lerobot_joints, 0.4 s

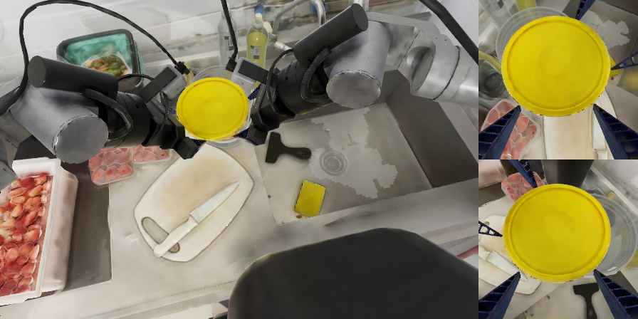R joints 74 -150 -98 -103 -109 49 -94, 460 -47 397, 32 55 -77, 86 -51 0, 103. L joints 77 144 97 -103 113 48 100, 460 80 399, 32 -54 -77, -86 -51 0, 103. Camera 143 36 917, 38 -9 -92, -22 -97 0
{"right_j1.pos": 74.2, "right_j2.pos": -149.6, "right_j3.pos": -97.8, "right_j4.pos": -102.8, "right_j5.pos": -109.1, "right_j6.pos": 48.5, "right_j7.pos": -93.6, "right_grip.pos": 100, "left_j1.pos": 76.7, "left_j2.pos": 143.6, "left_j3.pos": 97.2, "left_j4.pos": -102.9, "left_j5.pos": 112.5, "left_j6.pos": 47.7, "left_j7.pos": 100.1, "left_grip.pos": 100}

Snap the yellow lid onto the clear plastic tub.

{"right_j1.pos": 75.9, "right_j2.pos": -151.3, "right_j3.pos": -99.1, "right_j4.pos": -96.8, "right_j5.pos": -112.1, "right_j6.pos": 49.7, "right_j7.pos": -99.7, "right_grip.pos": 100, "left_j1.pos": 76.7, "left_j2.pos": 148.7, "left_j3.pos": 97.5, "left_j4.pos": -96.8, "left_j5.pos": 113.6, "left_j6.pos": 48.2, "left_j7.pos": 102.1, "left_grip.pos": 100}
